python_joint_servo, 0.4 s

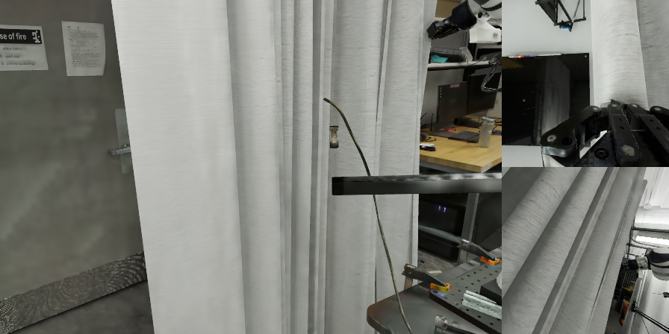R joints 24 -40 -47 -134 8 160 -41, 531 -252 579, 87 7 -49, -8 100 1, 6. Camera -302 865 548, 83 -47 -30, -50 -87 0
arm.servo_j([0.420, -0.701, -0.825, -2.347, 0.133, 2.795, -0.714])
arm.gripper.move(0.006)

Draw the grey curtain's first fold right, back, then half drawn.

arm.servo_j([0.423, -0.696, -0.827, -2.341, 0.120, 2.793, -0.703])
arm.gripper.move(0.000)
